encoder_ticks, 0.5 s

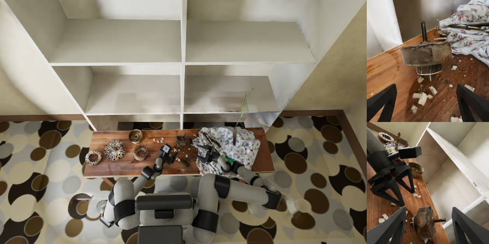R joints -3 85 -35 -116 10 -49 -7, 358 -157 204, 44 89 -11, 77 -31 55, 52. L joints 15 35 -32 -124 9 19 -2, 421 -16 80, 72 -60 -36, -64 -77 0, 68. Camera -121 -45 1342, 51 -3 -86, -4 -100 1
2018,3010,1644,731,2156,1488,1964,52,2221,2444,1687,632,2147,2266,2023,68

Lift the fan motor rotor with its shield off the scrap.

2026,3009,1647,736,2153,1475,1979,54,2213,2407,1670,656,2136,2284,2035,69
